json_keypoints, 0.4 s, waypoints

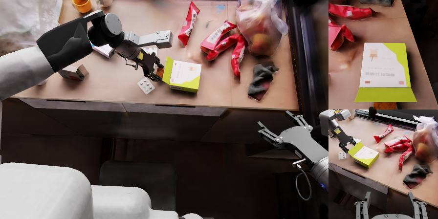R 260 -427 229, 76 31 -57, 39 -92 0, 70. L 490 -124 21, -5 -57 -82, -100 9 0, 45. Camera 109 -156 758, 31 1 -95, 5 -100 1
{"right": {"points": [169.3, -464.7, 297.5, 242.8, -385.3, 228.7, 277.7, -468.6, 229.1]}, "left": {"points": [495.8, -56.4, 119.4, 457.4, -121.6, 20.7, 522.5, -127.4, 20.8]}}

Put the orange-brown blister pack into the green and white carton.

{"left": {"points": [491.2, -85.1, 116.7, 446.8, -150.1, 18.0, 524.8, -156.5, 18.1]}}
